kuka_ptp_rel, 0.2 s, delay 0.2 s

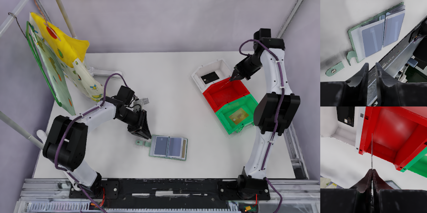R joints -6 125 125 -78 -14 46, 451 -289 155, 23 22 -95, -73 -60 -31, 0. L joints -22 96 55 -37 42 -17, 215 86 70, -11 -68 -73, -12 -72 69, 11. Camera -134 2 972, 48 3 -88, 1 -100 -3

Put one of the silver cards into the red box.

R: PTP_REL {A1 0.16, A2 -0.13, A3 -4.29, A4 4.25, A5 0.26, A6 -0.16}
R: GRIP(0.0)
L: GRIP(12.0)
